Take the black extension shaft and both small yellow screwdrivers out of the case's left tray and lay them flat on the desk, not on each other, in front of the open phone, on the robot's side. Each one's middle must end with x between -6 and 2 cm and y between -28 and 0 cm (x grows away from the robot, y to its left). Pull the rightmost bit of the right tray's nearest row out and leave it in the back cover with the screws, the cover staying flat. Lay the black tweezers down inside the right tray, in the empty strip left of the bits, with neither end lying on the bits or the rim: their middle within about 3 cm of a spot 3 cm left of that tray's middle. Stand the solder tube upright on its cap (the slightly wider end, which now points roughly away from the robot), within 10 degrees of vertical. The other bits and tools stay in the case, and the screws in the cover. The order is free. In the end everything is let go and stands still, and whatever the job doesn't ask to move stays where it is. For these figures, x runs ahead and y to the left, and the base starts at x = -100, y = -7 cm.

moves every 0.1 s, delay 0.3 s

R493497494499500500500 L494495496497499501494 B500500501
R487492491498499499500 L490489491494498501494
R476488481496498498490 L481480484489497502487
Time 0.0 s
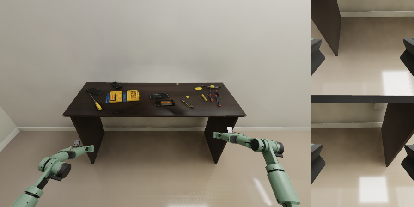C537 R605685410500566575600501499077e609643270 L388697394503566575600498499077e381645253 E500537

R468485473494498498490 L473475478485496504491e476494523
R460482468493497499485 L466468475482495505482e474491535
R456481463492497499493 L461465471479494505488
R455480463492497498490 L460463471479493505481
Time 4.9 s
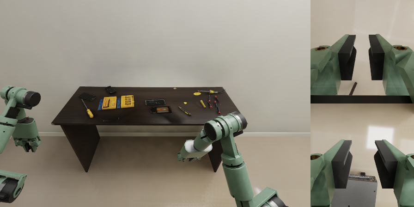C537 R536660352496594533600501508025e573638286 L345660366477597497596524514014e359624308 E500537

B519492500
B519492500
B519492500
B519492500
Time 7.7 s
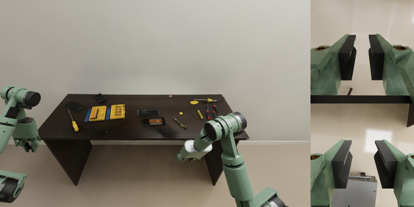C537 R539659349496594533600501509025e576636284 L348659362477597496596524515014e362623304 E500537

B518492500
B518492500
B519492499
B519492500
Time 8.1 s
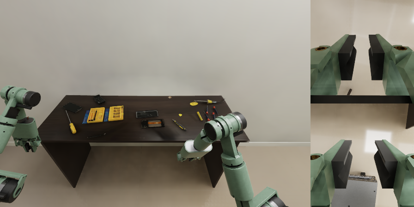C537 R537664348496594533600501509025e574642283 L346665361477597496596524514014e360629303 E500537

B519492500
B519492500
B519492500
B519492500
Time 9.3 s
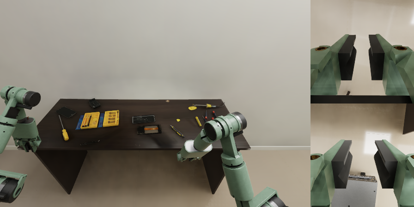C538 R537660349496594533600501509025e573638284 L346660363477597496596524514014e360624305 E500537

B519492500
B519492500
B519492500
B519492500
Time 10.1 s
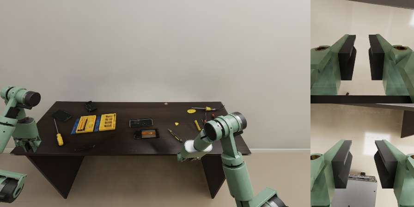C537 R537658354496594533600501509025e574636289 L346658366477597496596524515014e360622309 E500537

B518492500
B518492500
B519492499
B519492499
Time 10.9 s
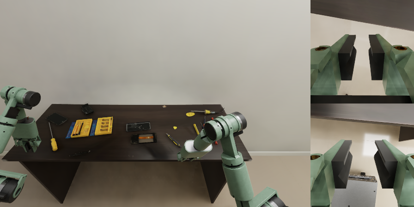C538 R540661350495594533599501511025e579639285 L349662359477597496596524516014e364626301 E500537

B519492500
B519492500
B518492500
B518492500
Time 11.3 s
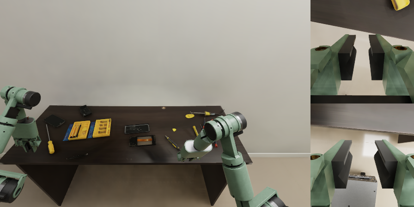C537 R538659350496594533600501509025e575637284 L347660363477597496596524514014e361624305 E500537

B518492500
B519492500
B519492500
B519492500
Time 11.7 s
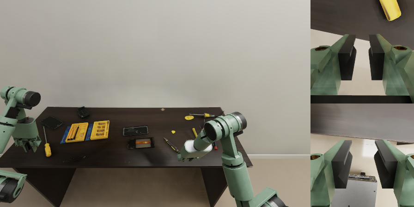C537 R537658352496594533600501510025e575636287 L346658363477597496596524515014e361622305 E500537

B519492500
B519492500
B519492500
B519492500
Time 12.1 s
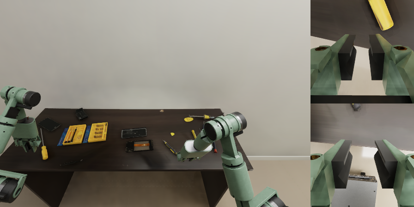C537 R536660348496594533599501510025e573637283 L344660358477597496596524515014e359624301 E500537

B519492500
B519492500
B518492500
B518492500
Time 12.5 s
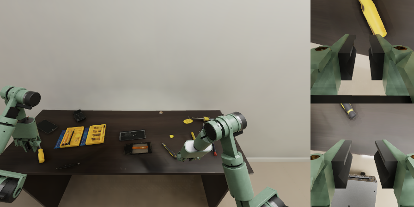C537 R539660350496594533600501509025e576638285 L347660362477597496596524514014e362624305 E500537

B518493500
B519493500
B519493500
B519492500
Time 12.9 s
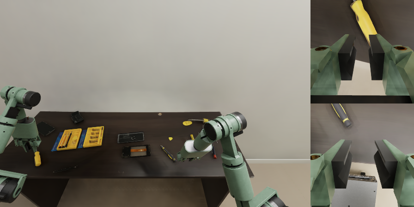C537 R536660350496594533600501509025e573638285 L345660364477597496596524514014e359624306 E500537

B519492500
B519492500
B519492500
B519492500
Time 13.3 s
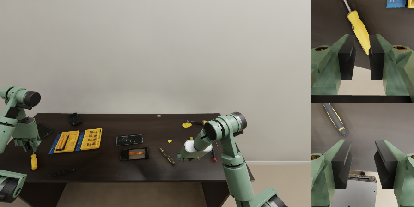C537 R541661352496594533600501510025e578639287 L350661364477597496596524515014e364625306 E500537

B519492500
B518492500
B518492500
B518492500
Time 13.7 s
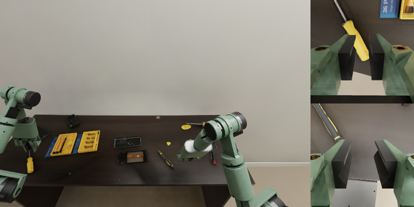C537 R538656350496594533600501509025e574634285 L346656364477597496596524514014e361620306 E500537

B519492500
B519492500
B519492500
B519492500
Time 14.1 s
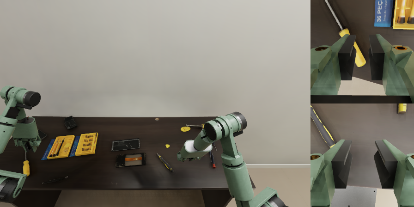C537 R539659347496594533600501509025e576637282 L347659360477597496596524514014e362623302 E500537

B519492500
B519492500
B519492500
B519492500
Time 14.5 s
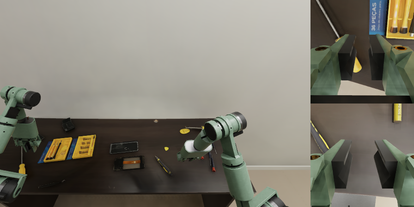C537 R538658350496594533600501509025e575636285 L347659363477597496596524514014e361623305 E500537

B519492500
B518492500
B518492500
B518492500
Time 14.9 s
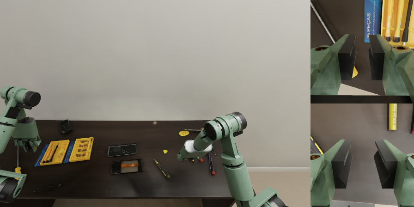C538 R536661347496594533600501509025e573639281 L345661360477597496596524514014e359625302 E500537

B519492500
B519492500
B519492500
B519492500
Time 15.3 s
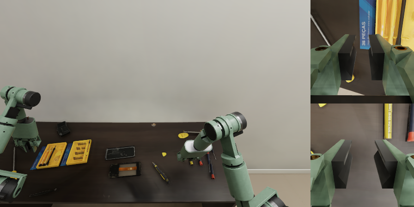C537 R540659350496594533600501510025e577637285 L348660362477597496596524515014e363624305 E500537

B519492500
B519492500
B519492500
B519493500
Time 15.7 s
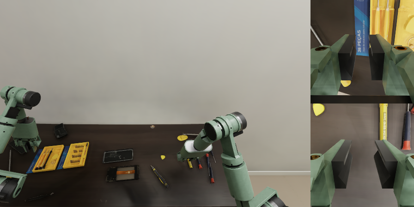C536 R536656353496594533600501508025e572634287 L345657367477597497596524513014e359621310 E500537

B518493500
B518492500
B518492500
B519492500
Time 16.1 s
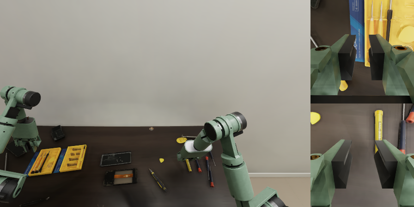C537 R538660348496594533599501510025e575638283 L347660359477597496596524515014e362624302 E500537

B519492500
B519492500
B519492500
B519492500
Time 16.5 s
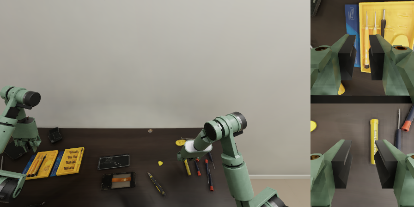C538 R540661352496594533600501510025e577639287 L349662363477597496596524515014e364626306 E500537

B519492500
B514494500
B509496500
B505498500
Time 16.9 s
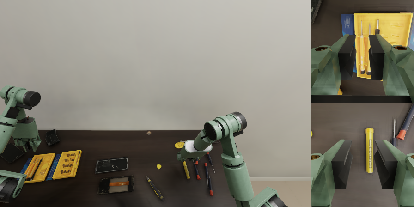C537 R536660350496594533600501509025e572638285 L345660364477597497596524514014e359624306 E500537

hold
hold
hold
L502508500
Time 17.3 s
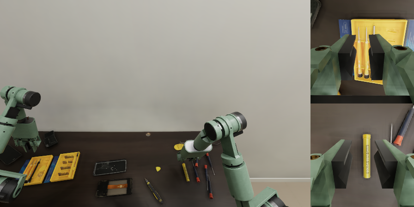C536 R540656351496594533600501509025e577634285 L349656363477597496596524515014e363620305 E500537

L504517499
L506528497
L507536496
L503529497
L499520498
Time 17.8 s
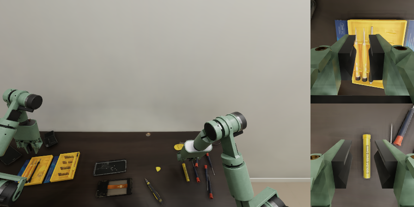C536 R540656351496594533600501509025e577634285 L349661363477597497596523514014e364622303 E500537

L499510499
L499502499
hold
hold
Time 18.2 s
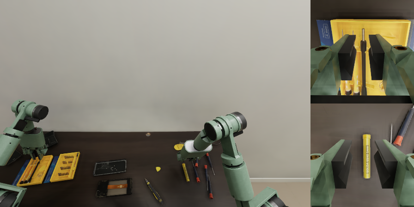C536 R540656351496594533600501509025e577634285 L350672362477597496596524514014e365626297 E500537

L499507500500500501500
L498514500
L498512499
L498509499
L498507499
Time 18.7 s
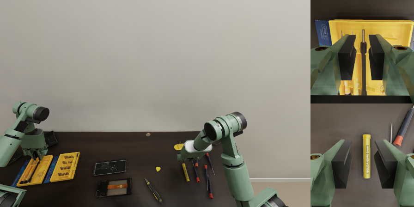C536 R540656351496594533600501509025e577634285 L350674362476597497596524514014e365626296 E500537

L498506499
L499504500500500500486
L500501500500500500486
L500500500500500500493
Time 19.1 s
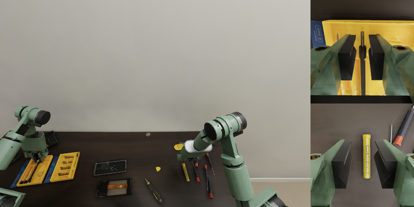C536 R540656351496594533600501509025e577634285 L349678361476597496596524514014e365627295 E500537

L500500500500500500493
L500500500500500500493
L500496500
L500492500
L500488500
L500485500
L500486501
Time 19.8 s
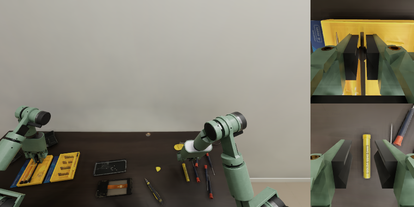C536 R540656351496594533600501509025e577634285 L349678361476597496596525514008e365627295 E500537

L500489501
L500494500
hold
hold
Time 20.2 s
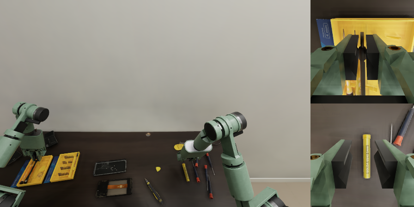C536 R540656351496594533600501509025e577634285 L349673361475597496596525515008e365626296 E500537

hold
L507497497
L514495494500502500493
L529491488499505499493
L541488484499507499493
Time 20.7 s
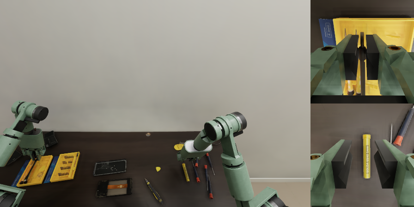C536 R540656351496594533600501509025e577634285 L349671361475597496596525515008e365626297 E500537

L549491480499511498493
L555494477498515497493
L557497476498517496493
L557500476498519496493
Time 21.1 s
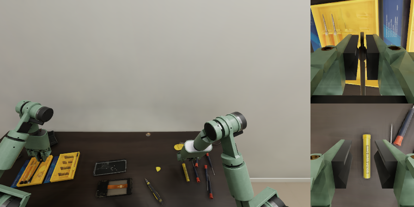C536 R540656351496594533600501509025e577634285 L363667356477597498597523506008e371629296 E500537

L558501475498519496493
L558500475498519496493
L558500476498520496493
L558501476498520496493
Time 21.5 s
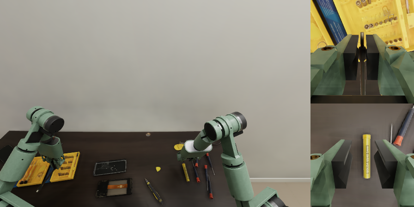C536 R540656351496594533600501509025e577634286 L388666346481598501596518479008e382633292 E500537

L557501475498519496493
L557500475498519496493
L557500476498520496493e519500498
L557500476498520496493e517498501
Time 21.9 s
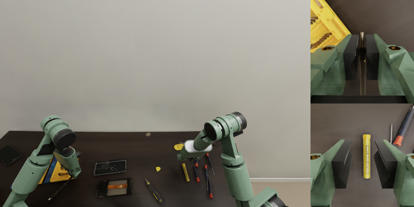C536 R540656351496594533600501509025e577634286 L413666335488599502586512451008e394636288 E500537

L557502476498519496493
L558504476498518496493
L555511477499514497493
L553518477499511498493e510498500
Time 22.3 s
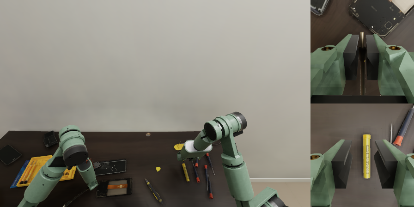C536 R540656351496594533600501509025e577634286 L437667324494600502568505427008e403637287 E500537

L543521481499507499493e503498504
L533521486500504499493
L518517492
L507513496e491498507
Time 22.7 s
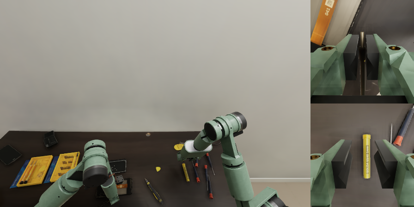C536 R540656351496594533600501509025e577634286 L462672314499600500552501415008e411637285 E500537

L503507498500500500514e491497510
L500501500500501500506
hold
hold
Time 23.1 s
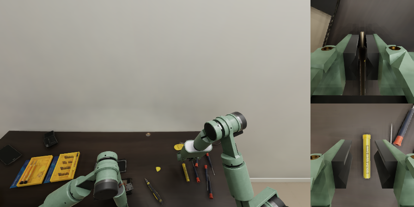C536 R540656351496594533600501509025e577634286 L468679311499600500551501414008e410636285 E500537

hold
hold
hold
hold
